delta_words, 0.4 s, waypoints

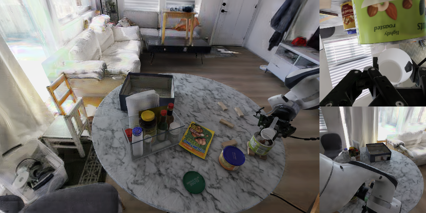R 481 474 431, -73 19 -65, 64 -14 -76, 46. Camera 604, 4 63 78, 100 -6 0

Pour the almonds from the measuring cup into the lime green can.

R right 3 up 3 away 3 tipnear 5 ccw 1 tipleft 7 close 40
